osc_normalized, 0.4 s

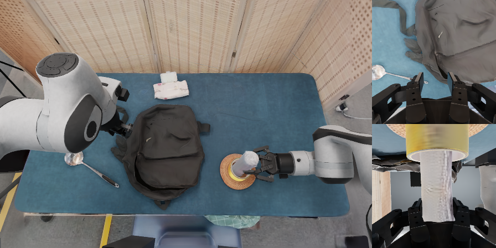R 410 -200 132, -9 99 -13, -100 -9 -1, 45. L 429 249 291, 0 0 -100, -17 -99 0, 40. Camera 216 2 888, 41 5 -91, 10 -99 -1

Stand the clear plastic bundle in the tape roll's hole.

[-0.003, -0.001, 0.001, -0.003, -0.002, 0.002, 0.89, 0.000, 0.000, 0.000, 0.000, 0.000, 0.000, 0.07]
